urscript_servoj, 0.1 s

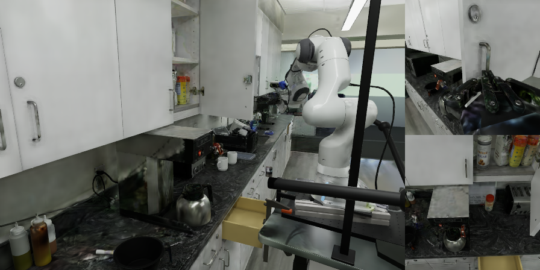R joints -61 29 -2 -100 77 74 48, 488 -365 568, 69 73 -1, 73 -69 -1, 8. Camera -89 1089 699, 52 -83 -22, -85 -53 0
servoj([-1.0727, 0.5031, -0.0431, -1.7506, 1.3419, 1.2971, 0.8403])
rq_move(231)

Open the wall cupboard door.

servoj([-1.0960, 0.6111, -0.0385, -1.5974, 1.3237, 1.2204, 0.8680])
rq_move(254)
